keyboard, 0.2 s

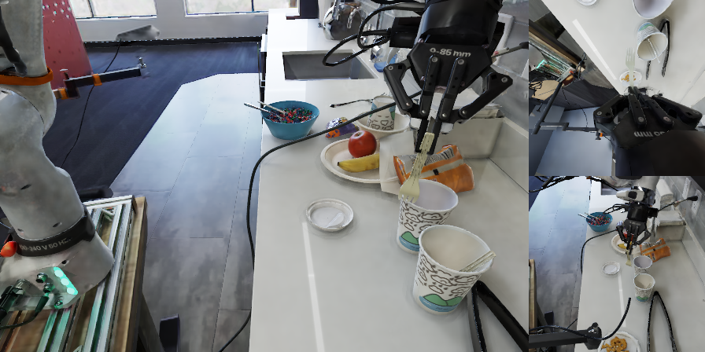R 178 181 331, -27 83 -50, 90 3 -43, 9. Camera 446, -2 55 83, 100 4 0

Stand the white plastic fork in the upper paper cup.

> d8 s5 k2 e1 j1 x9
